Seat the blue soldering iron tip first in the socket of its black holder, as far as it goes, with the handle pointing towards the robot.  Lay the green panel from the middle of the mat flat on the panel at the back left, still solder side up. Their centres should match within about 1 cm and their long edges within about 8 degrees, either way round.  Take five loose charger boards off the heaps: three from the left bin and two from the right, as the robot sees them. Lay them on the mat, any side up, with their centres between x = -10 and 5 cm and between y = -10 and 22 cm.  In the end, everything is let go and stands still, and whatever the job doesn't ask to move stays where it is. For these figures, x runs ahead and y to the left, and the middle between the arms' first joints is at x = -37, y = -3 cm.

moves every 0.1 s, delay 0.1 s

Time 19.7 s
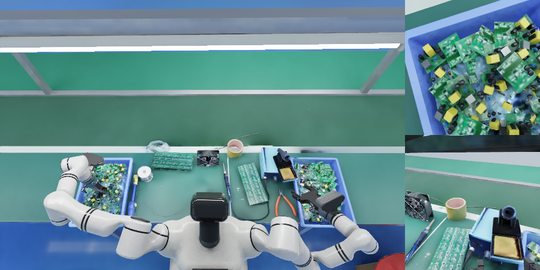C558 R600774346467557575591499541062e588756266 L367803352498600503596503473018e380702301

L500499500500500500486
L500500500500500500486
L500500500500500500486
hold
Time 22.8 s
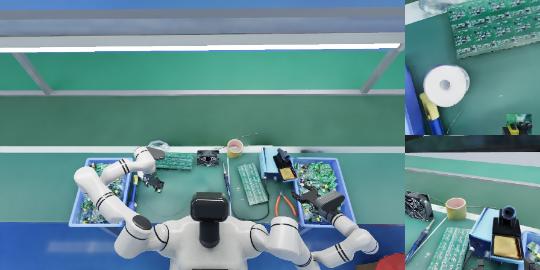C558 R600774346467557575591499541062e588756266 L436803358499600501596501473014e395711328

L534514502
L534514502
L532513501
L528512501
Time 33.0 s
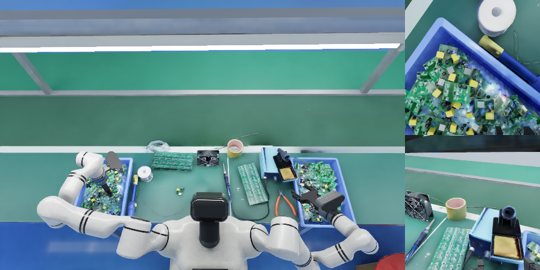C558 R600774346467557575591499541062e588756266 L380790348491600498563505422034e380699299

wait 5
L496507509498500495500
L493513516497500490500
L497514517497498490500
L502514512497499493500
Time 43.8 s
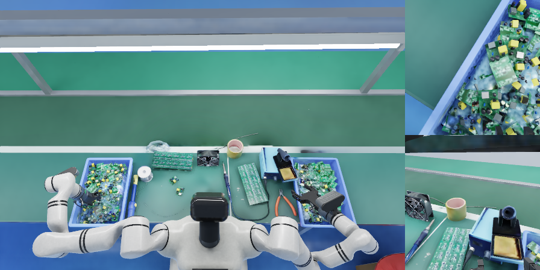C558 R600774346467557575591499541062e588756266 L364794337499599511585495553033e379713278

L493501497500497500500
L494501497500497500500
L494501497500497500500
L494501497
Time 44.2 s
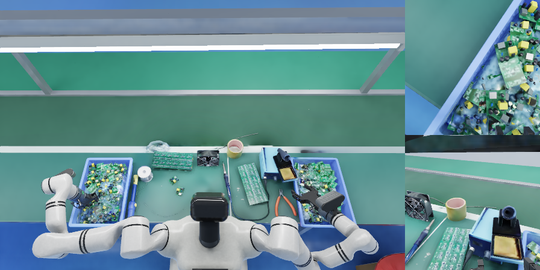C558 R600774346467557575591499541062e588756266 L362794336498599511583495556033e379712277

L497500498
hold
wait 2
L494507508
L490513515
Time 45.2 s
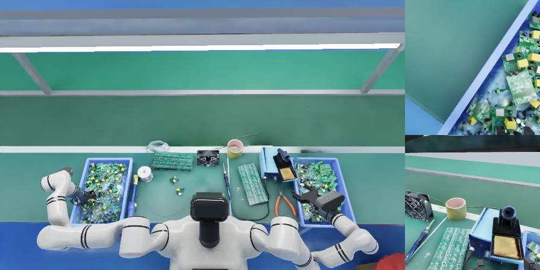C558 R600774346467557575591499541062e588756266 L357799341498599511582495557033e379716284

L497508506
L498507505
L499506503
L500507501
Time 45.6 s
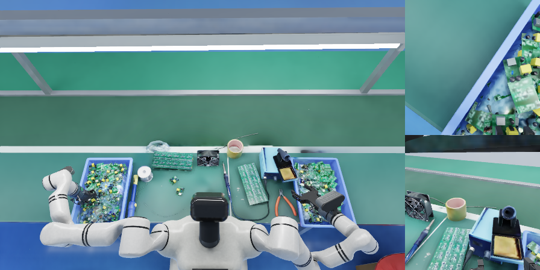C558 R600774346467557575591499541062e588756266 L356802343498599511582495557033e379718286

L500507501
L500507501
L500504501
L500502500500499500467
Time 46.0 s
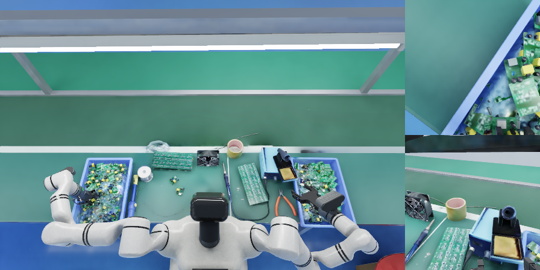C558 R600774346467557575591499541062e588756266 L356805343498599511582495557033e379719287

L501502499500499500467
L501501500500500500479
L500501499500500500487
L500501499500500500487
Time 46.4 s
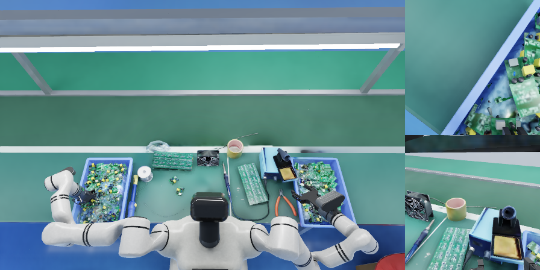C558 R600774346467557575591499541062e588756266 L356805343498599512581495558014e379719286

L500501500500500500487
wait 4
L502484498
L503467497
L512467501
L524477504499500501490
L532488506498501500490
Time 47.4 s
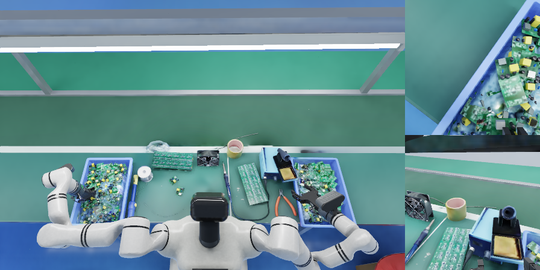C558 R600774346467557575591499541062e588756266 L361795343498599511581495558014e379714285

L531493508
L532496509499502500490
L532496508498501500490
L533496510
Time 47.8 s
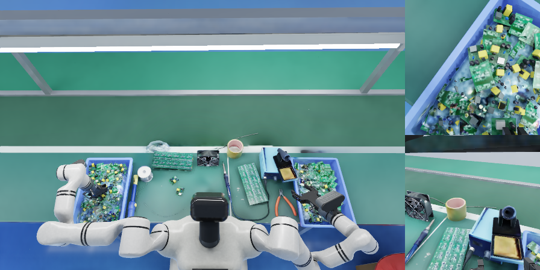C558 R600774346467557575591499541062e588756266 L374793346499600509581496558014e379714287

L533496511499502501490e502509516
L533497509e503510518
L534497510499501500490
L534498509
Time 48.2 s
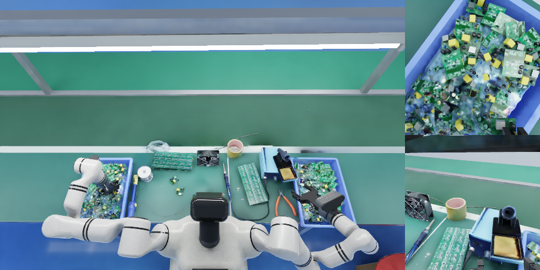C558 R600774346467557575591499541062e588756266 L388792349498600507581497558014e379717293

L534497510499502500490
L534499509
L534499510
L534503509499501500490
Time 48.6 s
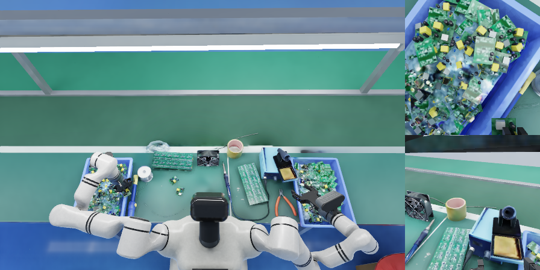C558 R600774346467557575591499541062e588756266 L402792352499600505581498558014e382719302

L533505509
L533509510
L532513509500501500490
L532515508
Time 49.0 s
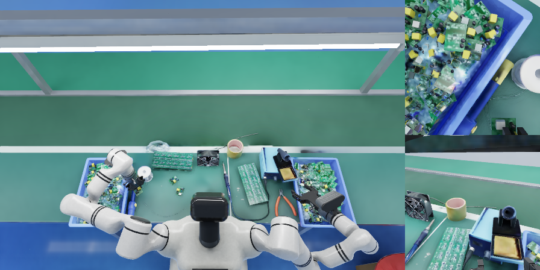C558 R600774346467557575591499541062e588756266 L415796355499600503581499558014e386723311

L532515509499501499490
L532516509e521520519
L531516509e522520518
L532517506
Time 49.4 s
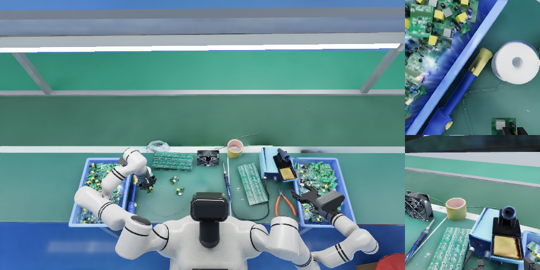C558 R600774346467557575591499541062e588756266 L428802358499600502582499558014e394730319

L531517508499501500490
L530516509
L527513508
L520510505
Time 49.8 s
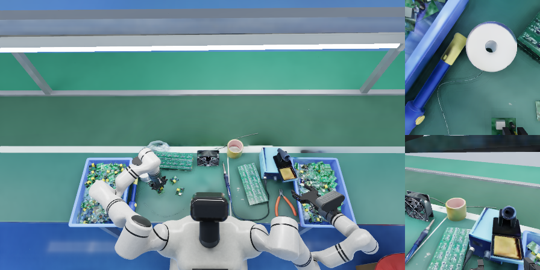C558 R600774346467557575591499541062e588756266 L439809360499600501582501557014e402735325

L513510504
L508511503
L507510502
L506508502
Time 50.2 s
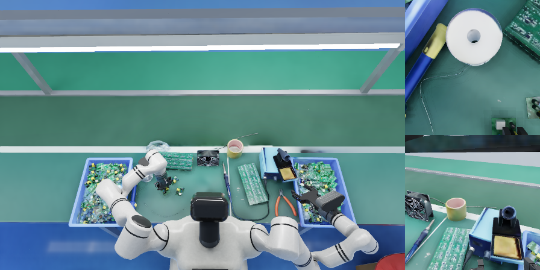C558 R600774346467557575591499541062e588756266 L445814361499600501582500557014e406738327

L503504502
L501503502
L501505502
L501506501
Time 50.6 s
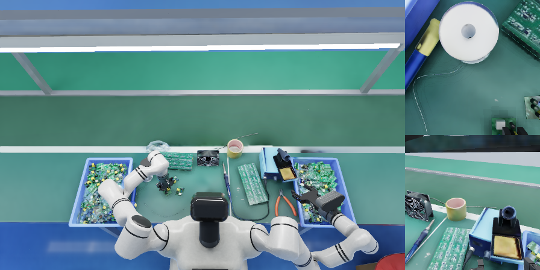C558 R600774346467557575591499541062e588756266 L446816361499600501582500557014e407739327

L501506501
L501506501
L500504501
L499501501499500500521
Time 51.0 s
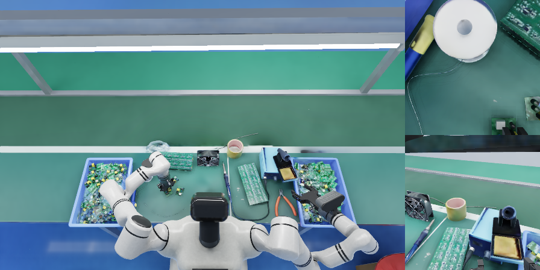C558 R600774346467557575591499541062e588756266 L447819362499600501582500557014e408740327

L499500501499500500521
L500499501500500500517
hold
hold
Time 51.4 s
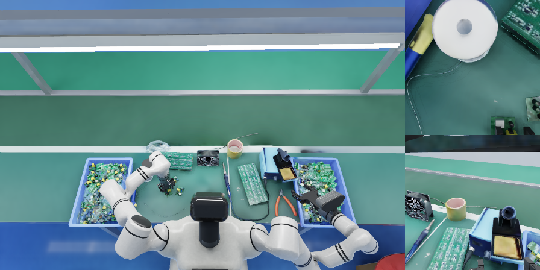C558 R600774346467557575591499541062e588756266 L447819362499600500582501557033e408740327

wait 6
L497477500
L494456499
L481450499
L471454495
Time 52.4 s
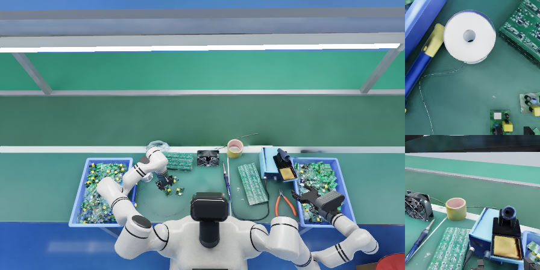C558 R600774346467557575591499541062e588756266 L445808361500600500582500557033e406735328

L465456494
L465457494
L478475496
L492493498
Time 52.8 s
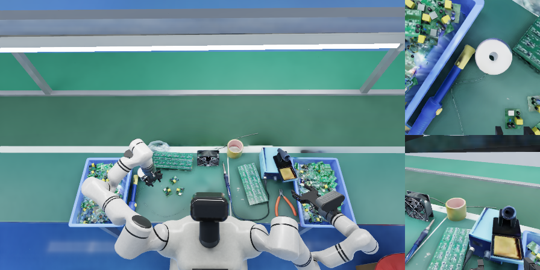C558 R600774346467557575591499541062e588756266 L433790360500600500582500557033e398726327

hold
hold
hold
R501504501497499501500e505498503
R506515504490498501500e517491510
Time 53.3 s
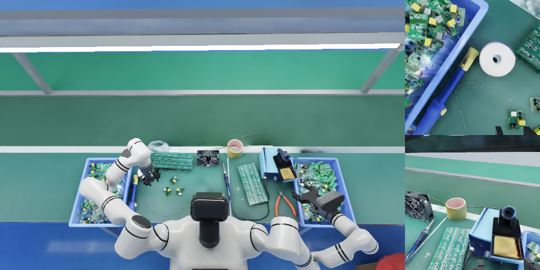C558 R600774346467557575591500541062e589755267 L433789359499600500582500557033e397725327

R513529506480496501500e532482520
R526537503471496498500e543471530
R543535494464499492500e547460537
R561524484462504485500e543452540
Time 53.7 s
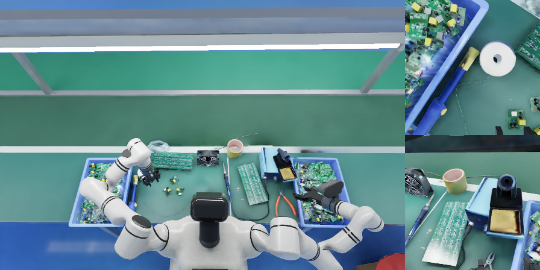C558 R607788346464579550590515541062e601747275 L432789359499600500582501557033e397725327

R575507475464508480500e535448539
R580490470469512478500e526449534
R570478473477512479500e517457525
R545479482486508486500e509471516
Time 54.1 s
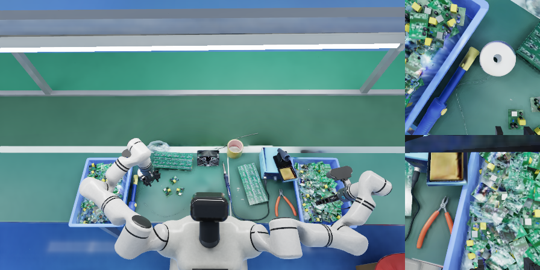C558 R636791335491599508597507522062e614729289 L432789359499600500582501557033e397725327

R519489494495503494500e504487507
R504497499
hold
hold
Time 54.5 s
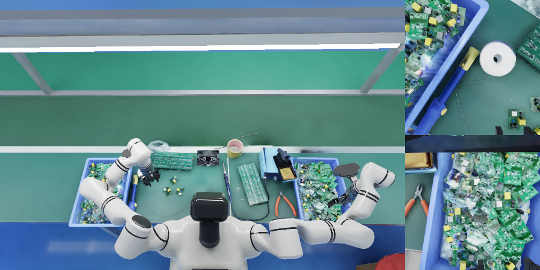C558 R644787332500600501599500517062e616723292 L432789359499600500582501557033e397725327

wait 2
R500500501500499500500e500499502
R500501503500496500500e500499503
R501502506500493500500e500499505
R501503510500489500500e500498507
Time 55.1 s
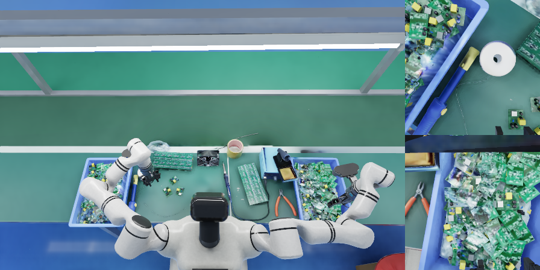C558 R644787332500600500598500521062e616723292 L432789359499600500582501557033e397725327

R501503512500486499500e499498509
R501503515501483499500e499498510
R502504516501481499500e499498511
R503505517500479499500e498497513
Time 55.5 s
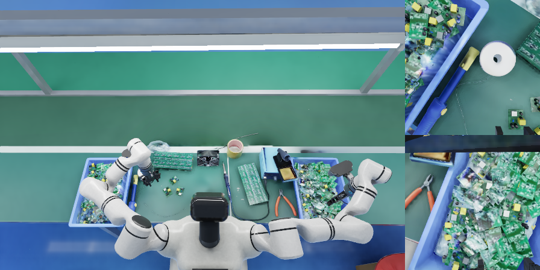C558 R644789337500600500591499542062e616722296 L432789359499600500582501557033e397725327

R503505519500477498500e498497514
R504504520501476498500e498497514
R504504519500475498500e497497514
R505504519500475497500e497496514
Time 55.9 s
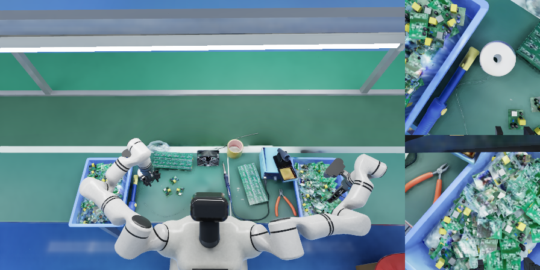C558 R645792343502600501571498571062e615721301 L432789359499600500582501557033e397725327

R505502521500474496500e497496514
R506502519500475496500e496495514
R506502519499475496500e496495514
R507501517499476496500e496494514
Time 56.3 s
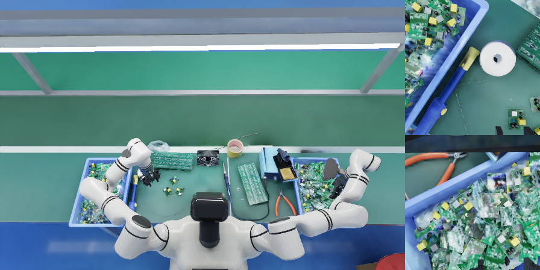C558 R647793351506600501539496592062e614720306 L432789359499600500582501557033e397725327

R507499518499477496500e496494514
R507499515499479496500e496495513
R507499515499481496500e496495511
R506499512498483496500e496495510
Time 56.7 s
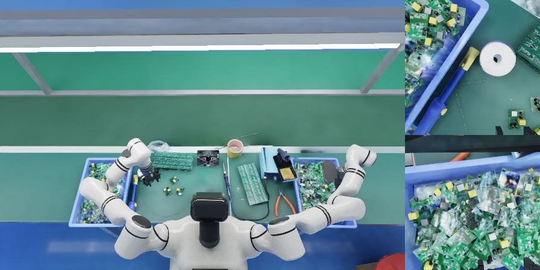C558 R650794356511599502506497600062e612718311 L432789359499600500582501557033e397725327

R505498512499485497500e497496509
R504498510499488497500e497497507
R504498506499492498500e498498505
R502498505500495499500e499498503
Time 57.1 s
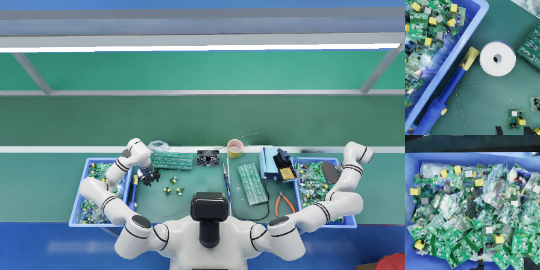C558 R652794360515599502486500599062e611716314 L432789359499600500582501557033e397725327

R501499503e500499501
R501499502
hold
hold
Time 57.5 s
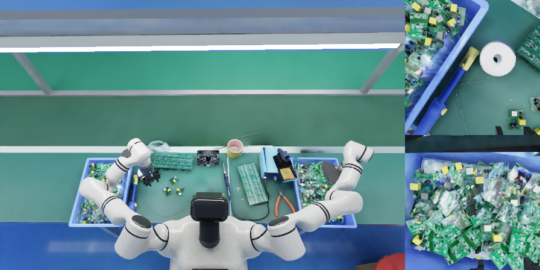C558 R653794361515599503484500599062e611716315 L432789359499600500582501557033e397725327

hold
hold
R496504500500500500481
R492508499500500500481
R490512496500500501488
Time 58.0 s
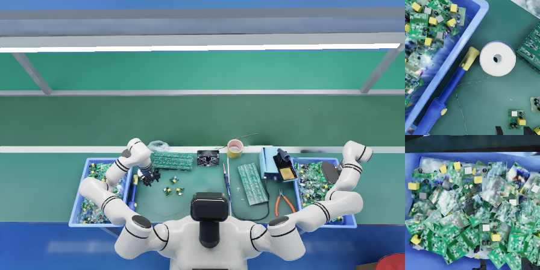C558 R652794362516599503484499599050e611717314 L432789359499600500582501557033e397725327

R491511496
R492510496
R493508497
R495509497499500501490
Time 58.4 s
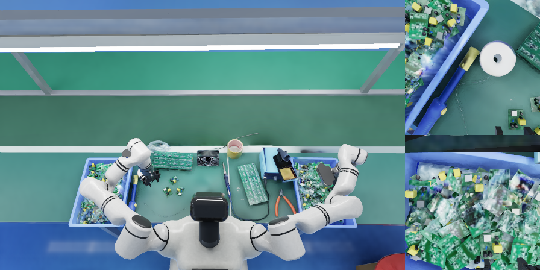C558 R649797361515599504483499599044e611720311 L432789359499600500582501557033e397725327

R496508498500500501490
R496507499500500500494
R497507498
R498507498
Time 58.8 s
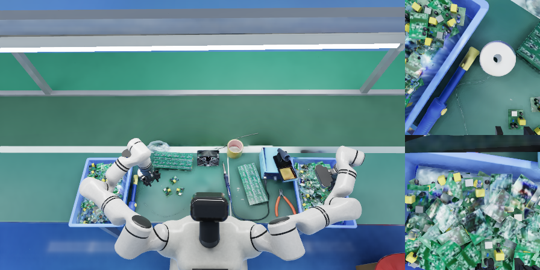C558 R647800361515599504483499599034e611722310 L432789359499600500582501557033e397725327

R499507498
R499506498
R498505498
R499505498
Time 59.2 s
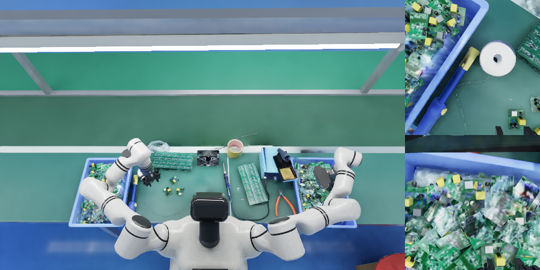C558 R646802360515599504483499599034e611723310 L432789359499600500582501557033e397725327

R499505498
R500505498
R501506498
R501506499
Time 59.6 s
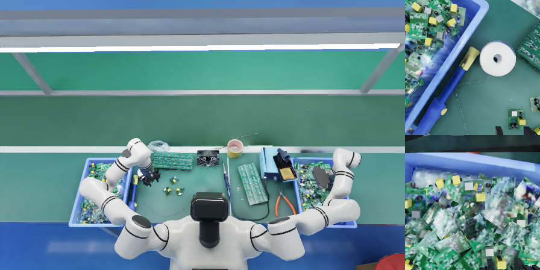C558 R646803360515599504483499599034e611724310 L432789359499600500582501557033e397725327

R501506499
R500505499
R500506499
R500506499500500500465
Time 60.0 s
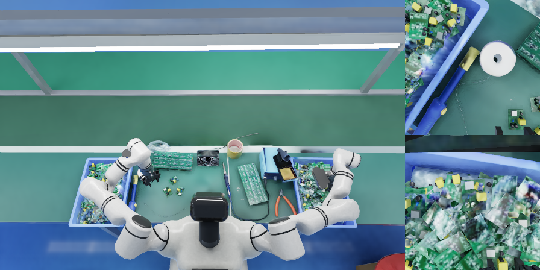C558 R646804360515599503483499599034e611725310 L432789359499600500582501557033e397725327

R500505499500500500465
R499504504501499501478
R498503500500500501487
R498503500501501500487
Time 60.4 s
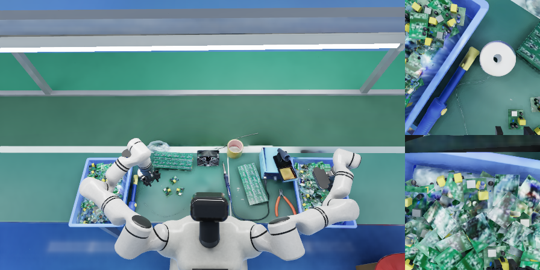C558 R647805360515599503483500599013e611725310 L432789359499600500582501557033e397725327

R498503500500500500487
R498503499
R498503500
R498503500
